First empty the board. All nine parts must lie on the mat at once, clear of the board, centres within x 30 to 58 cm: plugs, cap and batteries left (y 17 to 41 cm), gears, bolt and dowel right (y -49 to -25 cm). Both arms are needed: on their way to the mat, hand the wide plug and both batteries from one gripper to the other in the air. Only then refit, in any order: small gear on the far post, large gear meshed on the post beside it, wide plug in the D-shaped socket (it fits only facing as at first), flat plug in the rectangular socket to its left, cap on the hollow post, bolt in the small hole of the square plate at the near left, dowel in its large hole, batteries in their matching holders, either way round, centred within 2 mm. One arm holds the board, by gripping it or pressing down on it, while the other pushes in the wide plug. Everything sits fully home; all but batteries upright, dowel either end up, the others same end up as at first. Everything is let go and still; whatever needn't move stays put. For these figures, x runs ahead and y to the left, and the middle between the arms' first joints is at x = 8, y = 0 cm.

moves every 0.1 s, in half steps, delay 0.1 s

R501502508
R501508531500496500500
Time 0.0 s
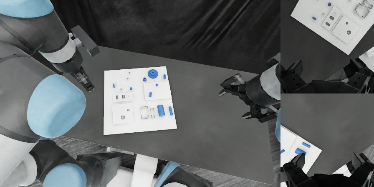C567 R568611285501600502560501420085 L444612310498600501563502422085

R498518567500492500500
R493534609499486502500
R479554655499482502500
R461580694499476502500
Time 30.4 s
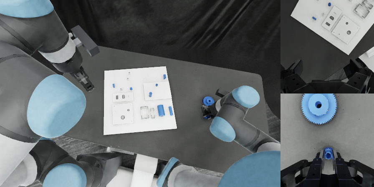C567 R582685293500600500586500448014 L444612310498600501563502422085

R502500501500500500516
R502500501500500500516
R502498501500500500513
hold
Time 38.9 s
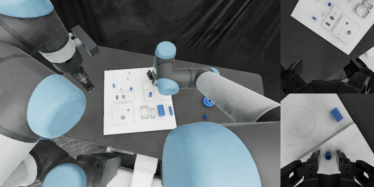C567 R518683339500600500586500448030 L444612310498600501563502422085

hold
R499498502500500500480
R499496502500500500489
R499496502500500500489
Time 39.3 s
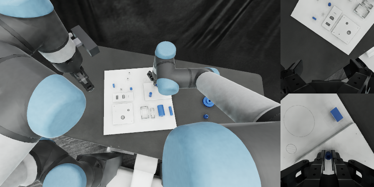C567 R518683339500600499586500448011 L444612310498600501563502422085

R499494502502500501489
R499490502
R499486502
R500482500
R500480500
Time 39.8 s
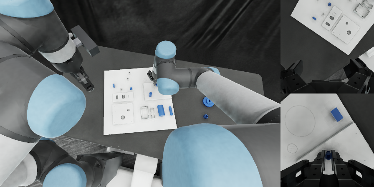C567 R518682339500600500586500448011 L444612310498600501563502422085

R502474501
R502468501
R502456501
R502448501
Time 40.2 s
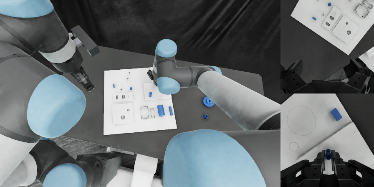C567 R518679339500600500586500448011 L444612310498600501563502422085

R508446496
R513446490
R516458490
R515470491
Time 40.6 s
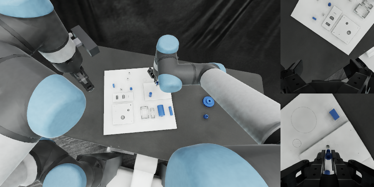C567 R518673338500600500586500448011 L444612310498600501563502422085

R513480493
R512490492
R511494493
R509496492
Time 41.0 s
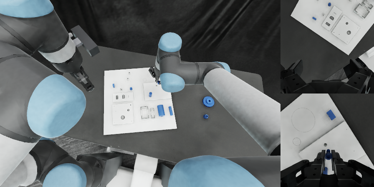C567 R519670337500600500586500449011 L444612310498600501563502422085

R509496492
R509498492
R509498492
R509498492
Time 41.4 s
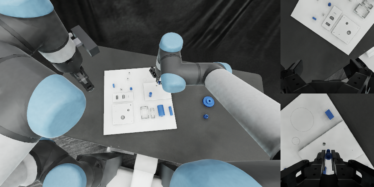C567 R520669336500600500586501449011 L444612310498600501563502422085

R508498493
R508498493
R508498493
R507500495
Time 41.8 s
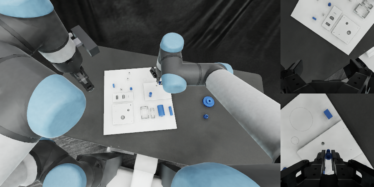C567 R521669336500600500586501449011 L444612310498600501563502422085

R505500497
R505502497
R504502498
R504502498
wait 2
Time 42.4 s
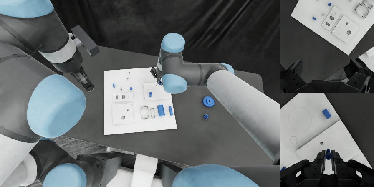C567 R521669335499600500586500448011 L444612310498600501563502422085

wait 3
R517500495
R559502478
R618504448
R679510407
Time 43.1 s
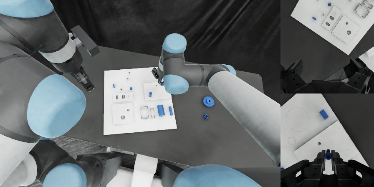C567 R524669334499600500586500448011 L444612310498600501563502422085

R725516362
R685516379
R692524346
R685534315
